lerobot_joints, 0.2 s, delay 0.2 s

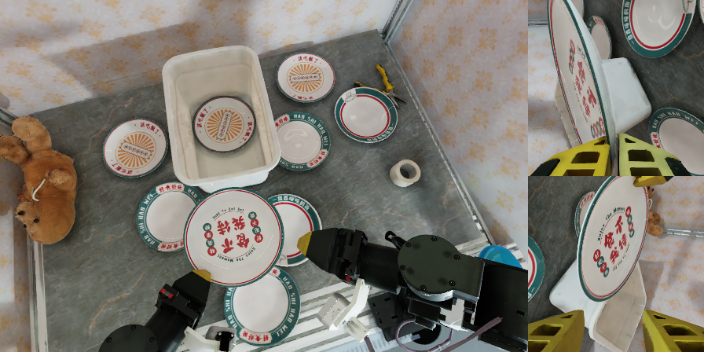R joints 51 51 58 -38 -3 -93, 183 -66 292, 49 70 -52, 30 42 86, 38. L joints -41 44 47 -39 2 93, 188 113 238, 56 -59 -59, -40 44 -81, 4. Camera 177 13 753, 29 -9 -95, -29 -96 0
{"right_j1.pos": 50.6, "right_j2.pos": 51.4, "right_j3.pos": 57.9, "right_j4.pos": -37.5, "right_j5.pos": -3.2, "right_j6.pos": -92.8, "right_grip.pos": 41, "left_j1.pos": -41.3, "left_j2.pos": 44.4, "left_j3.pos": 47.4, "left_j4.pos": -38.8, "left_j5.pos": 1.8, "left_j6.pos": 93.1, "left_grip.pos": 4}

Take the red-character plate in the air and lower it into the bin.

{"right_j1.pos": 50.5, "right_j2.pos": 51.5, "right_j3.pos": 58.0, "right_j4.pos": -37.2, "right_j5.pos": -3.1, "right_j6.pos": -92.8, "right_grip.pos": 41, "left_j1.pos": -41.7, "left_j2.pos": 44.3, "left_j3.pos": 47.4, "left_j4.pos": -33.6, "left_j5.pos": 1.1, "left_j6.pos": 92.7, "left_grip.pos": 0}
